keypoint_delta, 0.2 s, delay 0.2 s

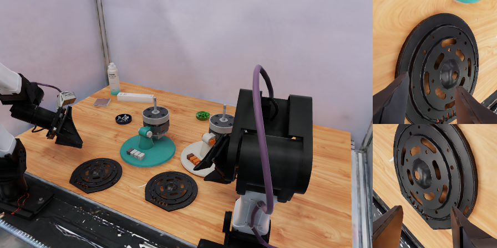R 51 506 585, -57 61 55, 66 74 -14, 36. L -335 510 723, 83 53 16, 54 -72 -44, 35. Camera 585, 0 52 85, 100 -1 0

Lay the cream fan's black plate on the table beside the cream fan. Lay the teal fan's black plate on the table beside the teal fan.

R497496492488497488491506485 L500493492507487493506499492
